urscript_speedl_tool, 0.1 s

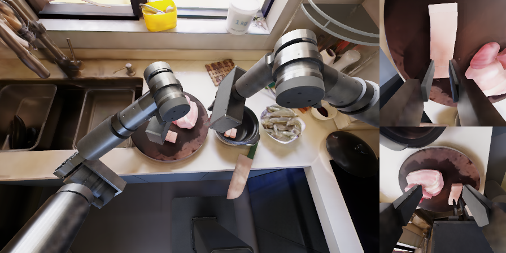R 86 459 239, -29 95 9, -27 1 -96, 49. L -61 553 224, -4 100 2, 29 -1 96, 17. Camera 654, 5 92 40, 100 -5 0

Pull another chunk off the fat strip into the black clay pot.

speedl(in_tool([-0.090, 0.094, 0.277, 0.03, -0.48, -0.01]), a=5) # right
rq_move(99) # right
speedl(in_tool([0.000, 0.000, 0.000, 0.00, 0.00, 0.00]), a=5) # left
rq_move(204) # left
